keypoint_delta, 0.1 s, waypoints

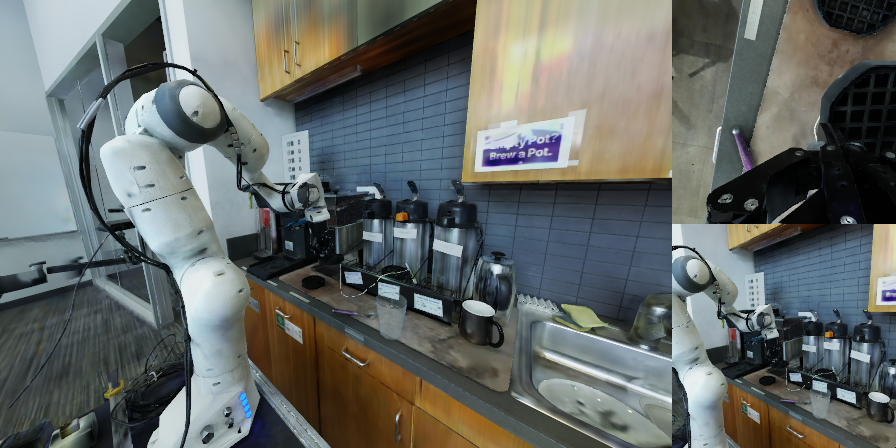R -54 302 827, 14 99 1, 47 -8 88, 1. Camera 625, 0 19 98, 100 2 0

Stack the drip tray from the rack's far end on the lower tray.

R442507539495500510490501502
